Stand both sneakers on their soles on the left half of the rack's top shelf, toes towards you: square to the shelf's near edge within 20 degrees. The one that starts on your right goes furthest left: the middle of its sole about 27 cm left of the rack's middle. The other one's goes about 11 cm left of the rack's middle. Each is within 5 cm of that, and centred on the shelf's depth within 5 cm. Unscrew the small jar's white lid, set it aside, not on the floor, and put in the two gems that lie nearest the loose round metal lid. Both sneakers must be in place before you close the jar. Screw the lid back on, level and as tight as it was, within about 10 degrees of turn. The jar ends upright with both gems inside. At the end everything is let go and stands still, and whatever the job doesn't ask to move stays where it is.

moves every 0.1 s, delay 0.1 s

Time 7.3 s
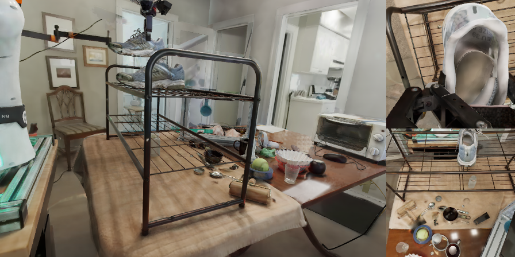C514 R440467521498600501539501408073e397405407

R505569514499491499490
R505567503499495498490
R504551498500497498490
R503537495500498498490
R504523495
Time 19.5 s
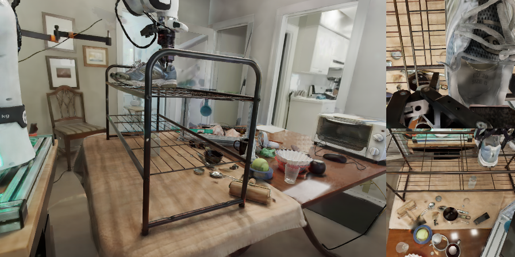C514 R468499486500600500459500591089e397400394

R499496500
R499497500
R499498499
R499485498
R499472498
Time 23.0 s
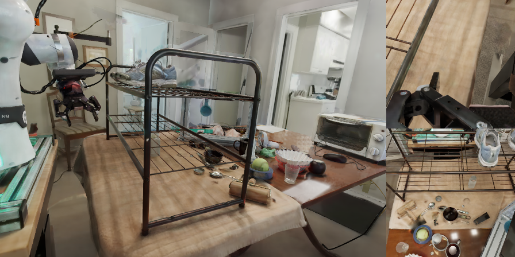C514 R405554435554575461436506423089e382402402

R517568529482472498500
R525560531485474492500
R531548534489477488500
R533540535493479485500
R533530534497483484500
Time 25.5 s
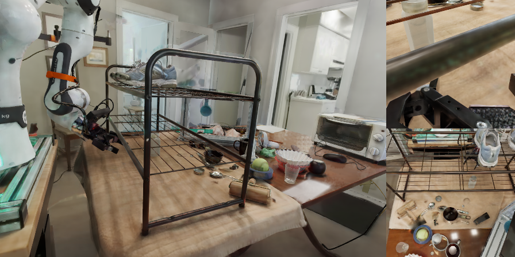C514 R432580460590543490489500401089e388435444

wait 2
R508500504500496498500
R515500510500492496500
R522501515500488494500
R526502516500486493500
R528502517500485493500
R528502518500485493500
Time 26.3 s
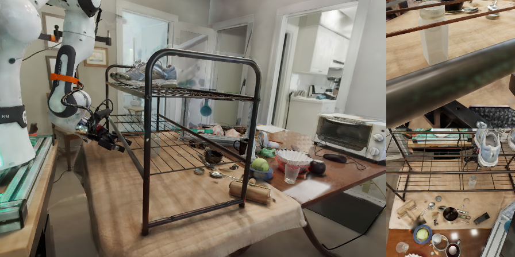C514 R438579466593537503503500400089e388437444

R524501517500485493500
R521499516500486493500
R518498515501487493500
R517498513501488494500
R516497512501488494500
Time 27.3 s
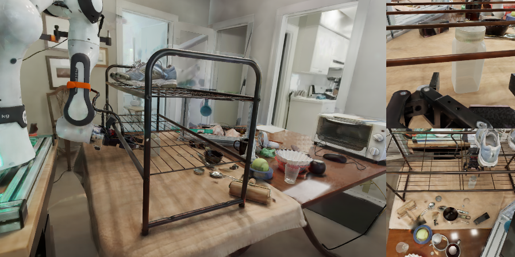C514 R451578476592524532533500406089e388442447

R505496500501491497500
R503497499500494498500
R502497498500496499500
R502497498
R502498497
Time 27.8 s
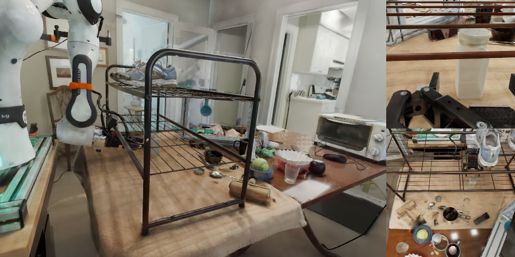C514 R452577477590521539539501408089e387443448

R502498497
R502498497
R501499498
hold
hold
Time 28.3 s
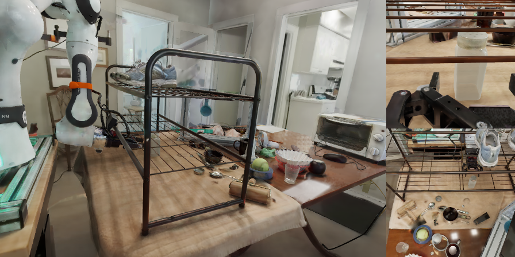C514 R452576476589520540541500409089e386443448

hold
hold
R502498501500500499490
R504494502501498497490
R504495502501498497492
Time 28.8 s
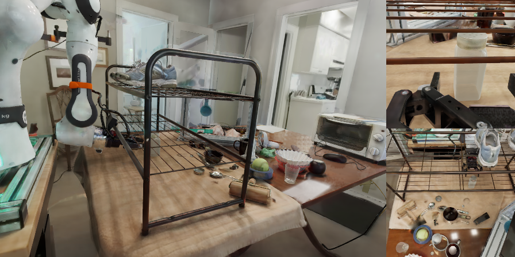C514 R453576476589520541541500409079e386444448

R505492503502497495491
R505490503503496493491
R505491502503497494492
R506493502503498495495
R506494502502499496495
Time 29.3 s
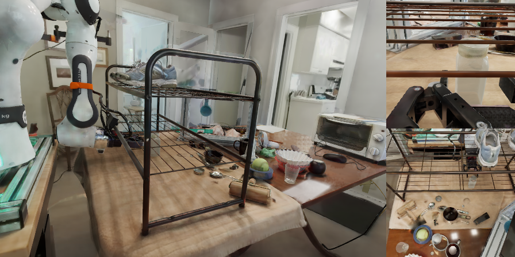C514 R454574477589515544545500410070e385444448

R507495503502499497492
R508495503502500497500
R509495503502500497494
R511495504502500497500
R512495505502500497494
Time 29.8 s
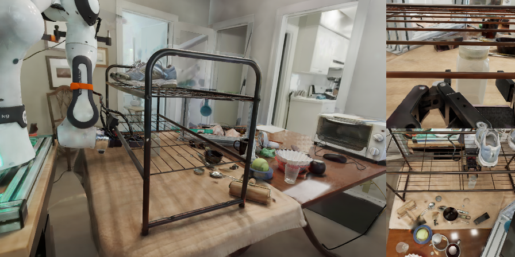C514 R454574477588514545546500411058e385445449

R513494505502501497500
R512494505502501497500
R512494504502501497500
R512494504502501497500
R512494504502501497500
R511494504502501497500
R511494504502501497500
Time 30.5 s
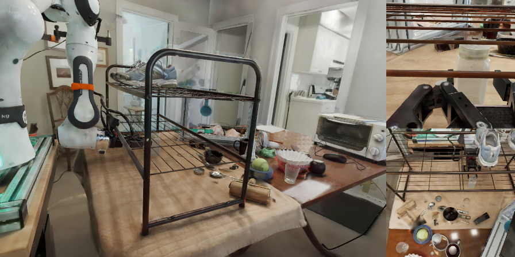C514 R455574477588514546546500411056e385445449

R510495504502501498500
R509495503
R508495503
R506496502
R505496501
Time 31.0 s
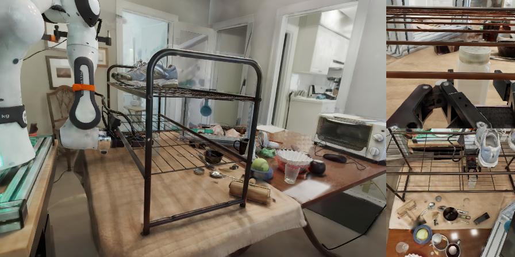C514 R457573478588512546546500411056e385446449

R503497500
R502497500
R501498499
R501498499
R501498499500501500460
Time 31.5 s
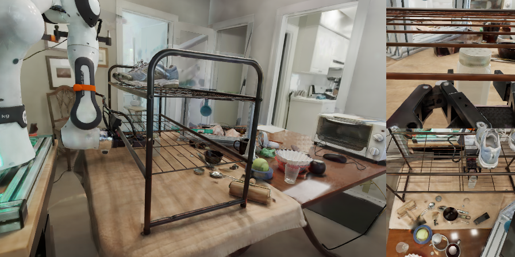C514 R457573478588511546546500411056e385446449

R501498499500501500460
R501498499500501500460
R501498499500501500460
R500498499500501500460
R500498499500501500460
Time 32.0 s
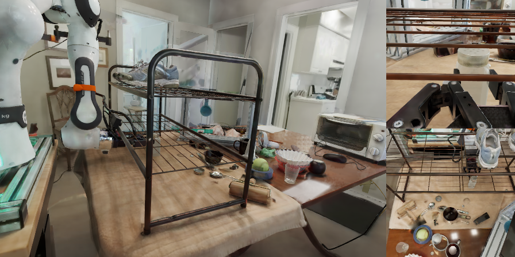C514 R457573478588511546546500411041e385446449

R500498499500501500460
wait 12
R498498500500501499490
R496497501501501498490
R494496501501502497490
R492496502502502496490
R492497501501502497490
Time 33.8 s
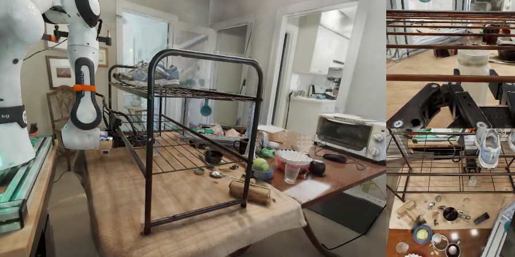C514 R458572479588509546546500411041e385447449

R492499501501502498490
R492501500
R492501500
R492501500
R492502500
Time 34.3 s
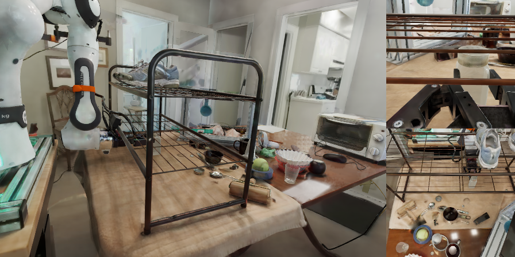C514 R457571479589507545545501411041e385447450

R492502500
R494504499
R495505498
R496505497
R497504498
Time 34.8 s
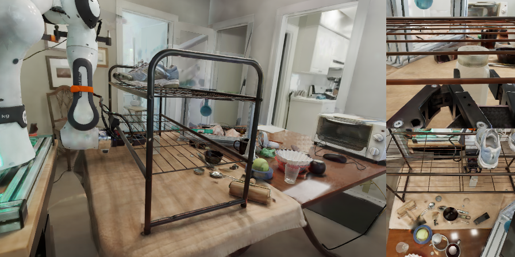C514 R456571479590507544544502410041e385447450

R498503498
R498502499
hold
hold
hold
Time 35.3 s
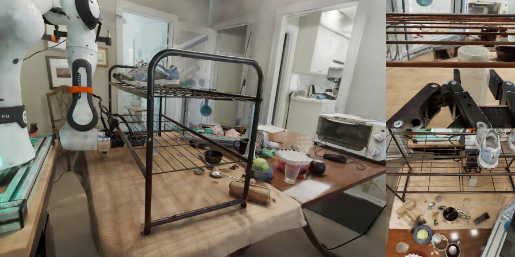C514 R456572479589507544544500410041e384448450

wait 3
R499499505500501500490
R497499510500502500490
R495499516500504500490
R492500519500505500490
R491501519500508501490
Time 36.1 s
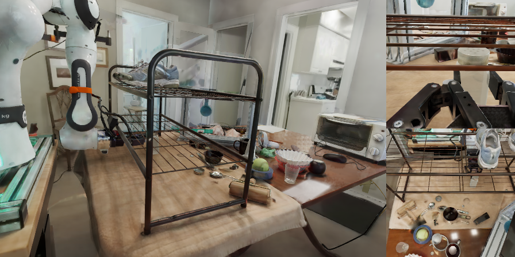C514 R454571482591506542542499409041e383448450

R491502517500511502490
R492503511500513502490
R493505507499514503490
R495506501499514503490
R496506497499515503490
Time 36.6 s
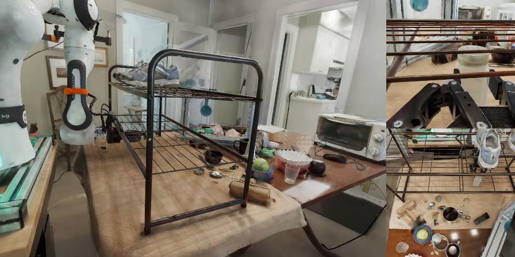C514 R450569485596505526526499404041e382448450

R497507493500515503490
R497507492500515503490
R497507489500515502490
R498507488500515502490
R498505486500515501490
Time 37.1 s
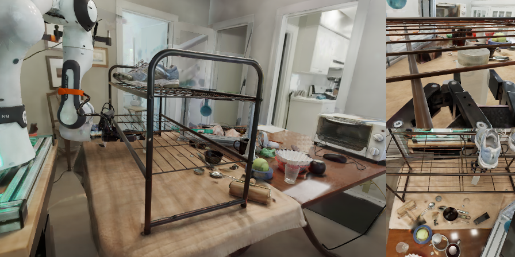C514 R448570481599507510510499401041e381449450

R497504485500515500490
R496503485501514500490
R495503485501514500490
R495502485500513500490
R495502485500512500490
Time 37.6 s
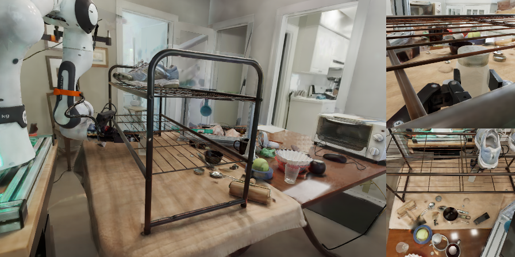C514 R444570473599506492492499400041e382450451

R495502486500512501490
R495501486501511501490
R494501486501511501490
R494500486501510501490
R493500486501510501490
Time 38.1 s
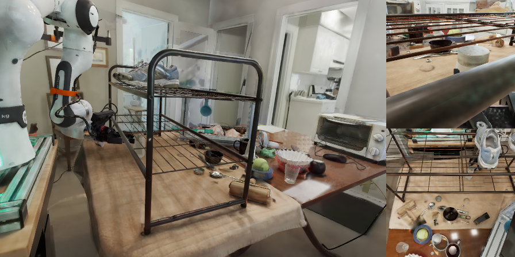C514 R441570467598507480480499402041e382450451

R493500485501510500490
R492499485501510500490
R491499484501510500490
R490500483501510501490
R489500482502510501490
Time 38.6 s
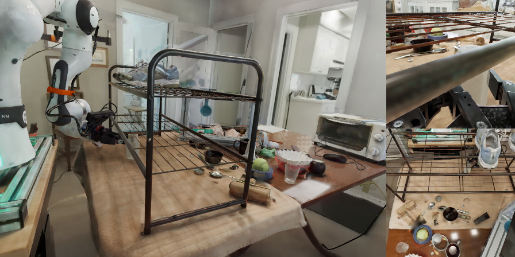C514 R436570460595508469469498405041e382450451

R489499480502511501490
R488498479503511500490
R487497478504512500490
R485497477504512500490
R484497476504512500490
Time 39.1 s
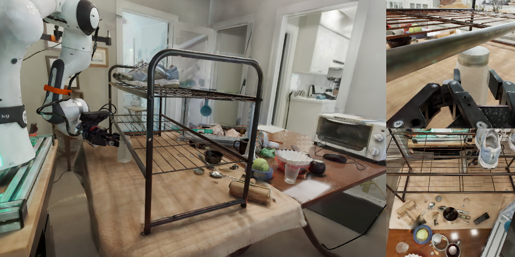C514 R430571451590509457457496410041e383450451

R483496476504512500490
R481496477504512499490
R479496477504511499490
R478497479504510498490
R477498481504509498490
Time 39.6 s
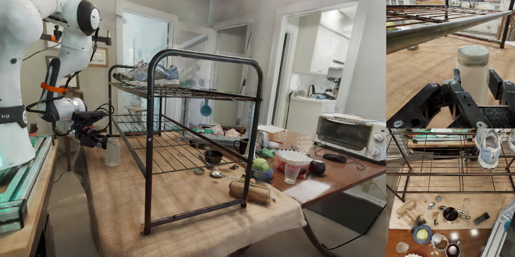C514 R421571442583511445445496416041e383450451

R479499484504508498490
R482500487503506498490
R488501491503505497490
R492502493503504497490
R497504497503502497490
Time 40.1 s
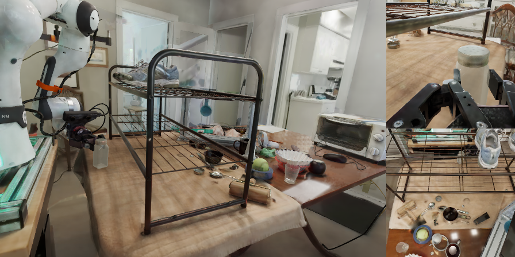C514 R413571437579511439439496421041e383451451

R500506499503502497490
R501505501503501497490
R501504503503501497490
R502503504503501497490
R502502504503501497490
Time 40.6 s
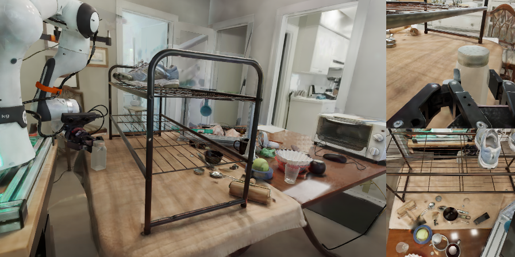C514 R413572436579511439439496421041e382452451

R502501504503501497490
R502500504503501497490
R502500503503501498490
R502500502
hold
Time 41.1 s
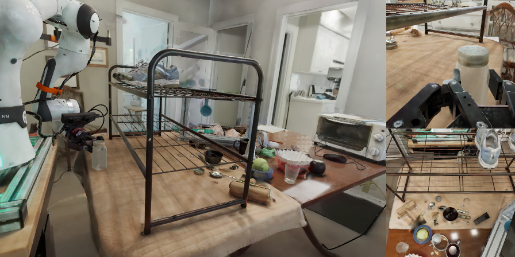C514 R413573437578511439438499421041e383452452

hold
hold
hold
hold
hold
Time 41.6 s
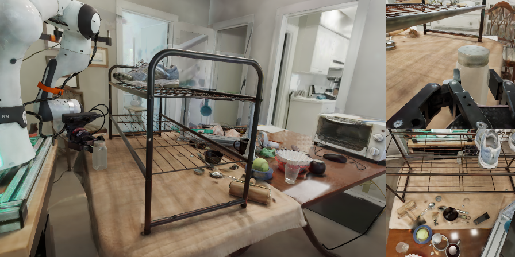C514 R413573437578511438438500422041e384452452

hold
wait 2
R501500501500499500531
R501500500500499500531
R501500500500499500531
R500501500500500500523
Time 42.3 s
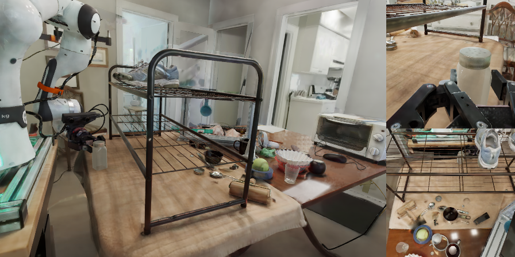C514 R413572437578511439438500421058e384452452

R500501499500500500514
R500501499500500500505
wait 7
R500501499504500505500
R501501499507500510500
R501501498511500514500
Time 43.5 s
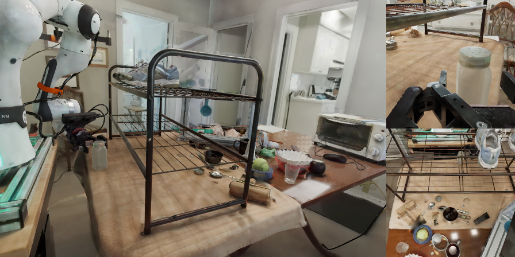C514 R413574437578513439439500421072e385450451

R503498498513500517500
R504495497514501518500
R504493496515500519500
R503493495515500519500
R502493495514499519500
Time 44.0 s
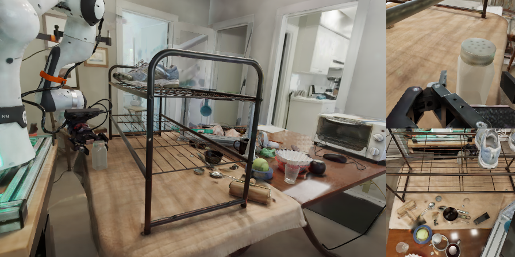C514 R414575437573538442438500422072e392438444

R502493495514499519500
R502494496514499519500
R502494497514498519500
R502493498513498519500
R502493498513497520500
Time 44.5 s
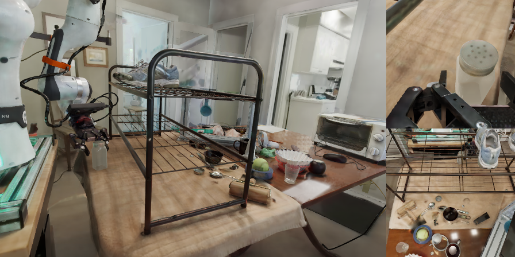C514 R415576436562561451437502423072e398425433

R502493498513497520500
R503493498513497519500
R503493499513497519500
R503493500513497518500
R503493501514497518500
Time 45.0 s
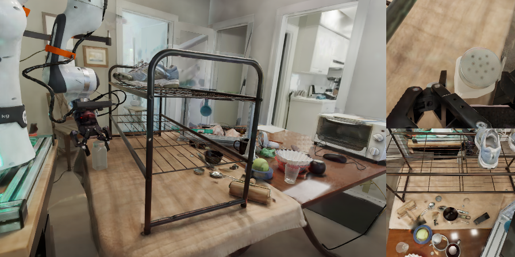C514 R415577435544582464437500423072e404414420

R503493501513497517500
R502493501512497515500
R502492502508497511500
R502492502505497507500
R501493504503497504500
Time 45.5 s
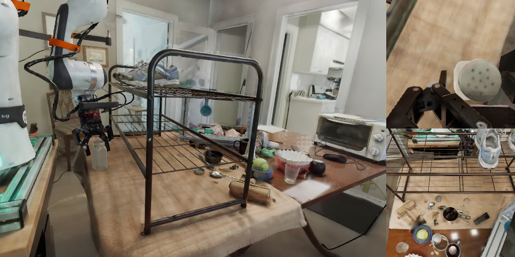C514 R415577434532591473436500423072e406410413

R501494504502497502500
R502494504502497502500
R502494504502497502500
R503494503502498501500
R503496502
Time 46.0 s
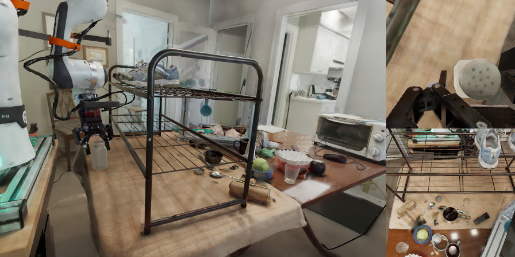C514 R415576435531592475438500422072e405409411

R502497501
R500499500
hold
hold
hold
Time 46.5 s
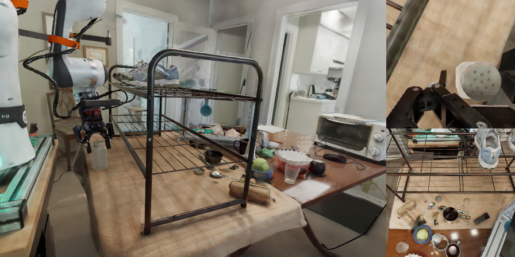C514 R416575435531592476438500421072e405408410

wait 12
R500504500500500500487
R499506500500500500487
R499507500500500500483
R498507501500501500493
R499505502500501500494
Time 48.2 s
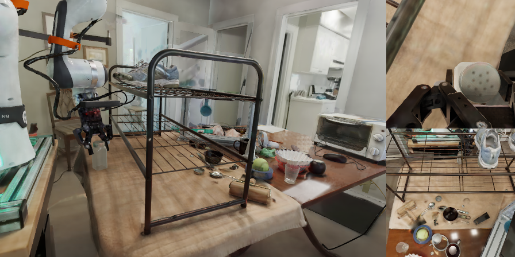C514 R416576435531592475439499421052e405409411

R499504502
R500502502501501499460
R500501502501501499460
R500501502501501499460
R500501502501501500460
